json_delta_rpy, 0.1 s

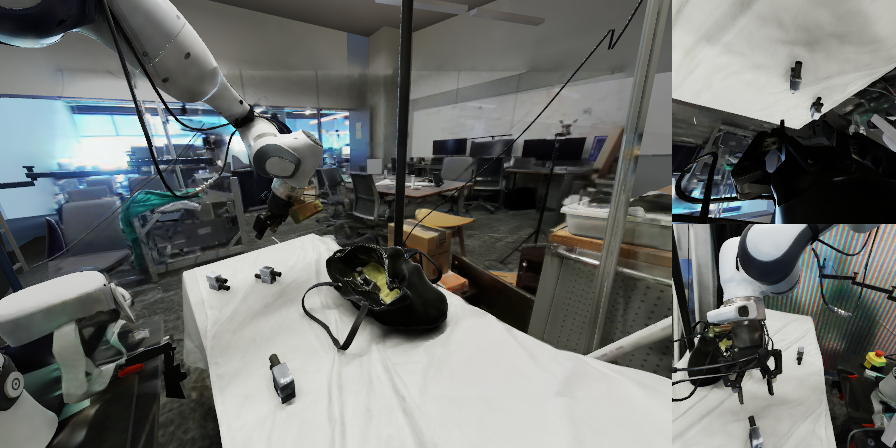R 511 258 182, -31 49 -82, -85 -53 0, 65. Camera 319 -472 435, 51 81 -30, 84 -54 -4

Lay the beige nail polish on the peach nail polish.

{"done": true}
